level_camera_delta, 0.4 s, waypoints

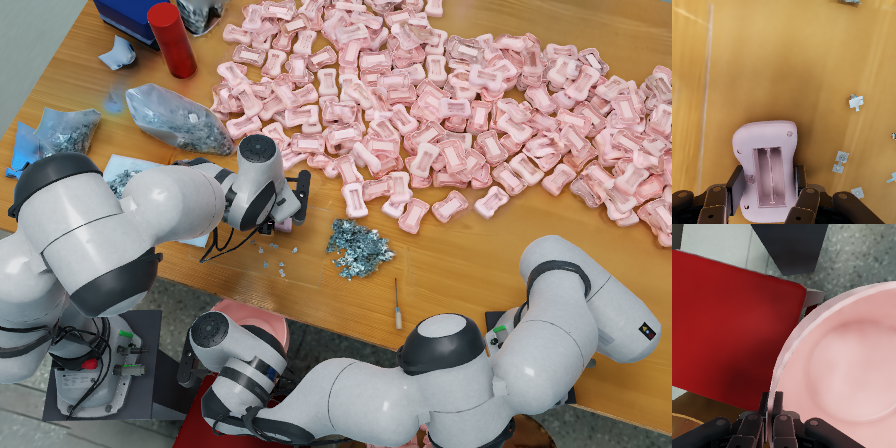R -209 1352 194, 0 100 -9, 11 9 99, 7. L -141 1280 554, -1 100 1, -9 1 -100, 46. Camera 1292, 1 92 39, 100 -1 0

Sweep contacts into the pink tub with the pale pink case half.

R500500500500500500493 L482489460499504499501
